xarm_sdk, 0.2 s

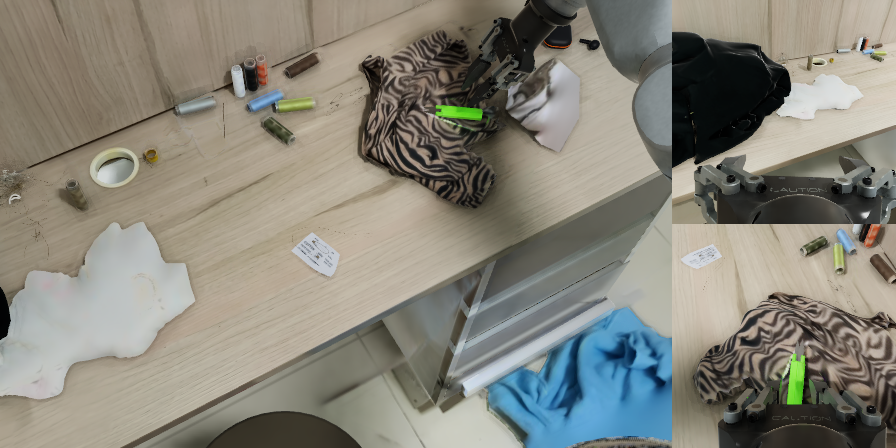R 642 -427 77, 14 46 -87, 95 -30 -1, 32. L 296 440 204, 74 -33 -59, -40 -92 2, 101. Camera 85 102 977, 44 -24 -87, -48 -88 0
right.set_servo_cartesian([642.1, -427.1, 76.5, -179.6, -29.1, 72.3])
right.set_gripper_position(267)
left.set_servo_cartesian([296.1, 440.4, 203.9, 178.2, -54.1, -22.0])
left.set_gripper_position(850)

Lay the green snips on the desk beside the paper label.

right.set_servo_cartesian([643.6, -425.8, 71.9, -179.7, -29.1, 71.9])
right.set_gripper_position(271)
